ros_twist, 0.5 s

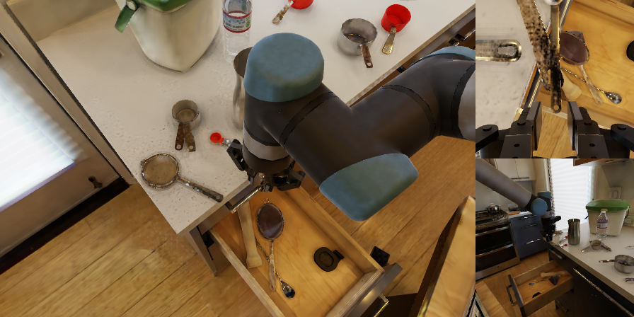R 627 95 41, 0 0 -100, -93 -36 0, 22. Camera 488 268 552, 35 -29 -89, -64 -77 0

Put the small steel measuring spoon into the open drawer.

twist: {linear: {x: -0.001, y: 0.000, z: -0.011}, angular: {x: 0.00, y: 0.00, z: 0.00}}
gripper: {position: 0.022}
